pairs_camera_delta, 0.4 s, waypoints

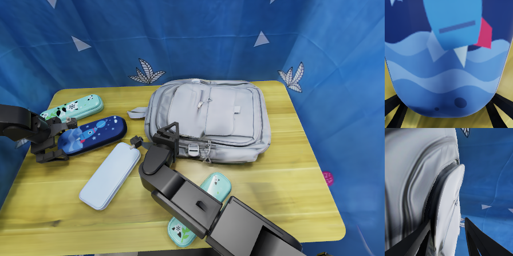R -55 6 556, 29 -66 69, 7 -70 -71, 43. L -447 63 595, 8 47 88, 41 79 -46, 99. Base. Camera 558, -1 -50 -87

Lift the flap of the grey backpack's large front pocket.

R: position x=-1 y=-3 z=-1 rotation rx=+0.2 ry=+0.0 rz=+0.1 grip=+1 | L: position x=+0 y=+0 z=+0 rotation rx=+0.0 ry=-0.1 rz=+0.1 grip=+1 | base forward=+0 left=+0 turn_left=+0.0
